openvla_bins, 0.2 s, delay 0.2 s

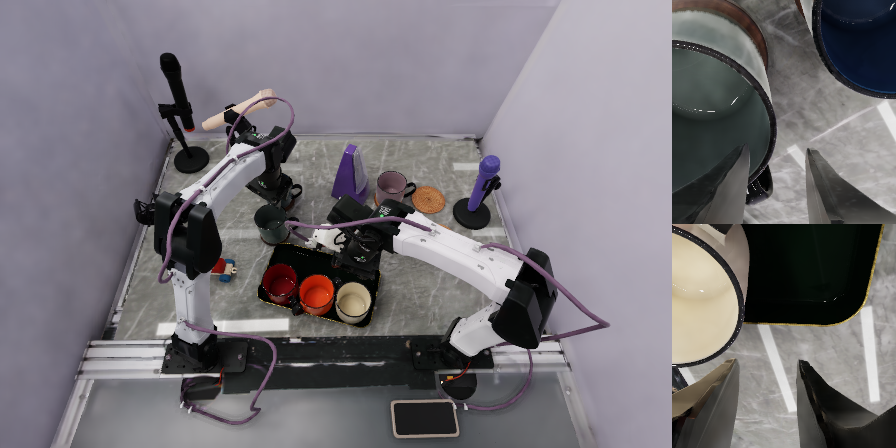R 62 109 769, -24 44 86, 23 -84 49, 30. L -164 -65 893, -22 31 93, 51 -77 38, 30. Camera 858, 2 -51 -86

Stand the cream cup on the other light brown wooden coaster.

128 131 132 128 128 128 87 128 128 128 128 128 128 86
